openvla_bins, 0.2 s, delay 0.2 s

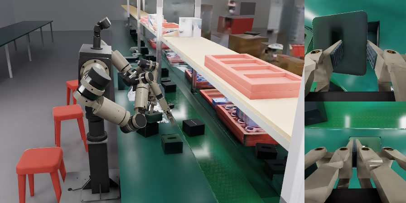R 121 123 1709, 43 82 37, 14 34 -93, 0. L -20 70 1907, -14 98 -17, -60 6 80, 38. Camera 858, 0 -94 -34

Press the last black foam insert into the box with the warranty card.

128 128 128 128 128 128 1 122 129 131 128 128 129 0
